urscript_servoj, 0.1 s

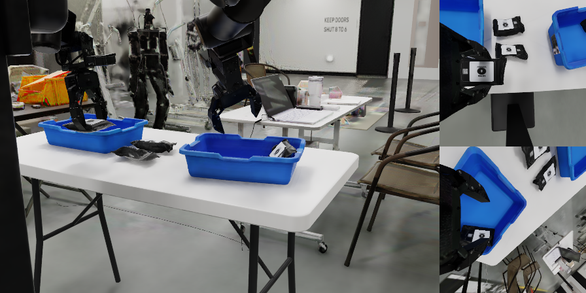R joints -8 -58 33 -117 -26 47 -3, 424 -289 129, 59 10 -80, 65 -65 40, 97. L joints -30 44 -71 -128 -37 72 -70, 265 105 116, 3 -18 -98, -100 2 -3, 66. Camera -666 -821 382, 85 46 -25, 48 -88 0
servoj([-0.1337, -1.0175, 0.5818, -2.0387, -0.4491, 0.8181, -0.0492]) # right
rq_move(15) # right
servoj([-0.5194, 0.7663, -1.2364, -2.2348, -0.6427, 1.2571, -1.2248]) # left
rq_move(93) # left

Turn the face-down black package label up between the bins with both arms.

servoj([-0.1760, -0.9369, 0.5838, -2.0215, -0.3926, 0.9506, -0.0757]) # right
rq_move(5) # right
servoj([-0.5653, 0.6965, -1.3623, -2.1394, -0.7128, 1.3241, -1.2438]) # left
rq_move(144) # left
